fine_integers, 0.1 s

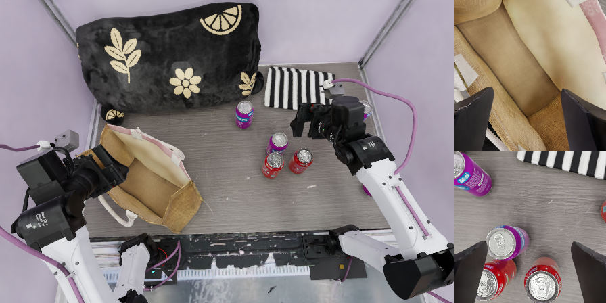R 353 -214 223, 78 17 -60, 10 -98 -16, 86. L 198 339 281, 68 1 -74, 32 -90 28, 70. Camera -1 36 910, 37 0 -93, -4 -100 -2
35348,-21395,22258,-26570,-228,-12924,8560,19810,33870,28063,27255,6191,10653,7026

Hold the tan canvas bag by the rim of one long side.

33540,-17831,26303,-26395,-4152,-12990,8560,16150,36058,27458,26411,10307,7894,6355
